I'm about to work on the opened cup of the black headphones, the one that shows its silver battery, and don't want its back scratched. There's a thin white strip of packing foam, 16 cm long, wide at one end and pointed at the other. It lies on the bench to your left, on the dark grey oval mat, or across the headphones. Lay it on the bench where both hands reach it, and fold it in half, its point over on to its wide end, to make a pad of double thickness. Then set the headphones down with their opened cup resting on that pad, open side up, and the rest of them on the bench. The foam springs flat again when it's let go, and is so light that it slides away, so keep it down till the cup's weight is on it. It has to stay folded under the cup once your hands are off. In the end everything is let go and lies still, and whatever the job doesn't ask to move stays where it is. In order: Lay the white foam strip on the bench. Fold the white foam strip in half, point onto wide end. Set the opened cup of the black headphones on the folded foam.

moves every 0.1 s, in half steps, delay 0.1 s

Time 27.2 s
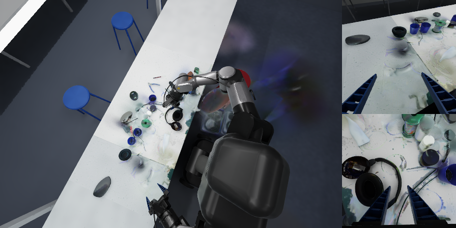C576 R499742323471591470428500569039e578648333 L472728177438556555566499575101e578676137

L504548573502526495500e459540516
L508562609500538496500e440554527
L516566639500550496500e423560537
L525562659501560497500e408560544
L534552663500566500500e403552551
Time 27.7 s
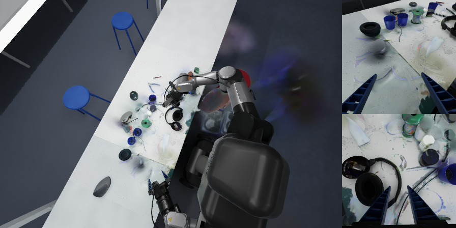C576 R499742323471591470428500569039e578648333 L476743202462559571587497549101e565686143

L544540656500568500500e403542556
L548528637499566503500e409532555
L545518607498558505500e421520549
L537510576497546504500e441512539
L522504545497528504500e464506526
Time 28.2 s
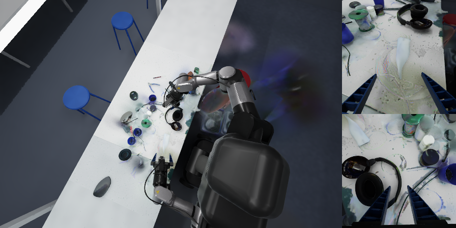C576 R499742323471591470428500569039e578648333 L488753235506561579600499494101e543695155

L507500519499510503500e487502511
L504500505
hold
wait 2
L500504500500500500495
L500506500500500500495
